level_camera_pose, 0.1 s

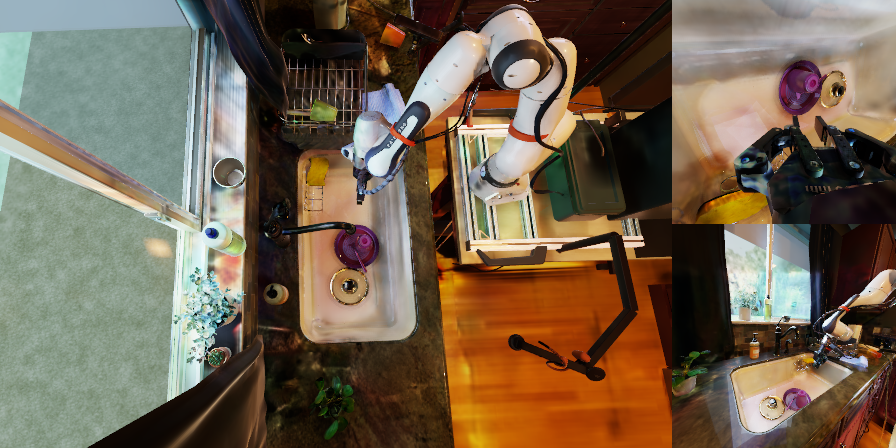R 86 1236 373, -5 87 -49, -9 -50 -86, 30. Camera 1233, 0 98 22, 100 0 0
R521809343495587451491450414030

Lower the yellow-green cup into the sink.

R520788353493590457482456412071
